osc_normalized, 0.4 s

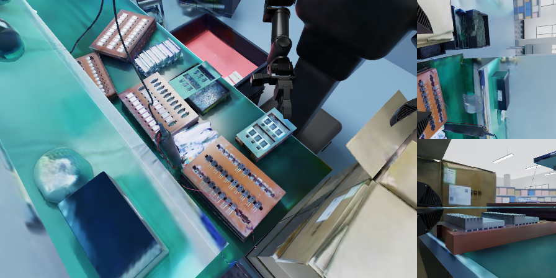R 264 58 47, 68 73 -1, -1 -1 -100, 1. L 371 328 355, 92 -27 -27, -28 -96 -1, 94. Camera 780 220 757, -30 -35 -89, -75 66 -1

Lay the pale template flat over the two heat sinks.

[-0.006, 0.002, -0.032, 0.000, 0.000, 0.000, 1.00, 0.000, 0.000, 0.000, 0.000, 0.000, 0.000, -1.00]
